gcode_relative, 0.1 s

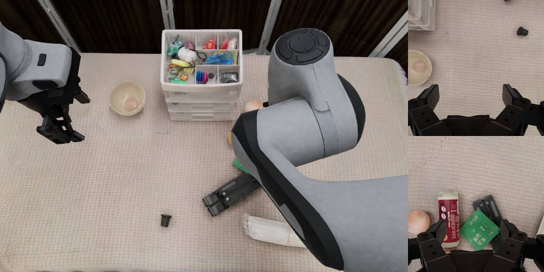R 390 -248 212, 2 -20 -98, -100 -6 -1, 68. L 403 203 307, -1 -18 -98, -100 2 1, 79. Camera 140 -47 839, 37 -1 -93, -5 -100 -1

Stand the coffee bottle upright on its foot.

T1 G91 G1 X8.4 Y1.3 Z-12.4 A-1.2 B-0.1 C0.3 S67.6
T2 G91 G1 X11.1 Y-5.3 Z1.6 A-1.6 B0.0 C-0.2 S74.0
